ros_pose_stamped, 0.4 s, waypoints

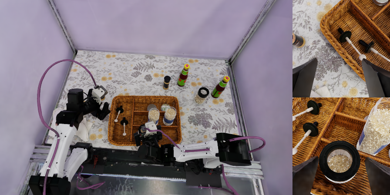R 136 12 111, 88 37 -31, 39 -92 1, 79. L 232 232 171, 63 -52 -58, -63 -77 1, 75. Camera -156 2 990, 49 2 -87, 6 -100 2
right_pose: {position: {x: 0.1361, y: 0.0116, z: 0.1110}, orientation: {x: -0.793, y: -0.164, z: -0.576, w: 0.115}}
right_gripper: {position: 0.0790}
left_pose: {position: {x: 0.2317, y: 0.2316, z: 0.1708}, orientation: {x: 0.837, y: -0.298, z: 0.431, w: 0.157}}
left_gripper: {position: 0.0754}

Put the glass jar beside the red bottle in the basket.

right_pose: {position: {x: 0.1338, y: -0.0004, z: 0.1612}, orientation: {x: -0.798, y: -0.158, z: -0.569, w: 0.116}}
right_gripper: {position: 0.0802}
left_pose: {position: {x: 0.2318, y: 0.2315, z: 0.1710}, orientation: {x: 0.837, y: -0.298, z: 0.431, w: 0.157}}
left_gripper: {position: 0.0760}
